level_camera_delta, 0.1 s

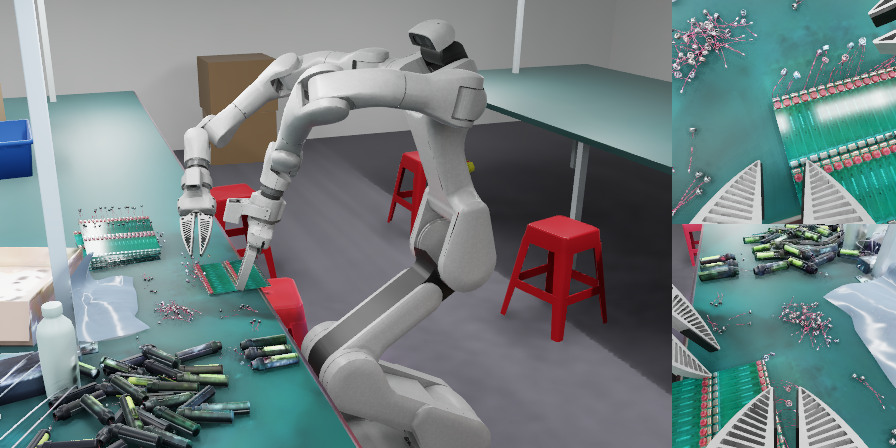R -366 745 1838, 7 67 -74, -100 1 -9, 19. L -240 795 1760, -33 94 -3, -8 0 100, 38. Base. Camera 830, 0 34 94, 100 0 0

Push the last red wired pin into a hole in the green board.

R494497511512491505501 L500500500500500500501 B500500500
